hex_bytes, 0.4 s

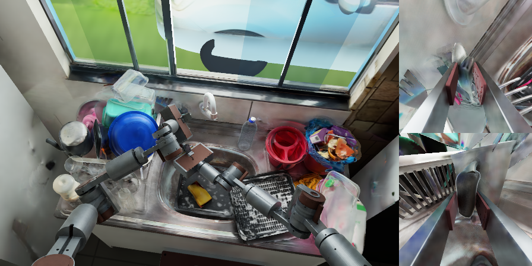R -100 1234 660, -68 21 71, 74 15 66, 24. L -62 1151 742, 23 73 65, 50 48 -72, 20. Camera 1299, 0 86 51, 100 0 0

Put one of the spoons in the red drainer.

800800800800800800D608B379975D807804801E6A
